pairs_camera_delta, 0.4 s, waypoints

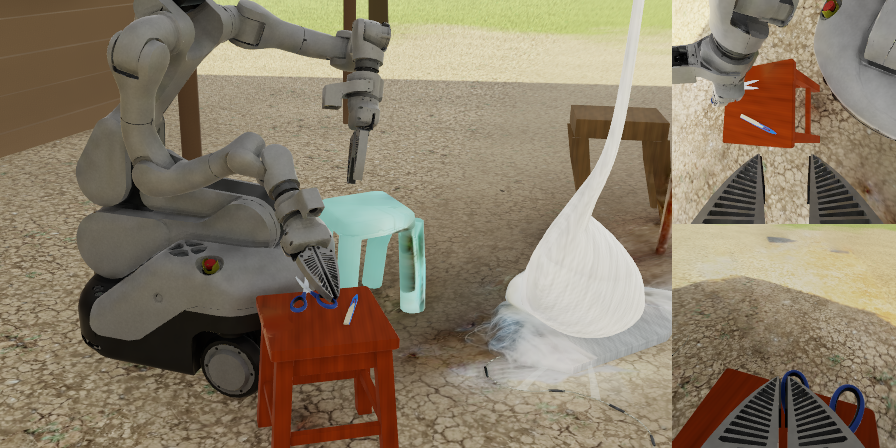R -9 138 1507, 38 79 -48, -87 14 -47, 6. L 43 -111 1740, -10 99 -12, -21 9 97, 50. Camera 1060, 0 -94 -34

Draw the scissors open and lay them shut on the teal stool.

R: rotation rx=+0.1 ry=+0.0 rz=+0.0 grip=-6 | L: position x=-4 y=-8 z=-33 rotation rx=+4.2 ry=+9.3 rz=-1.7 grip=+1
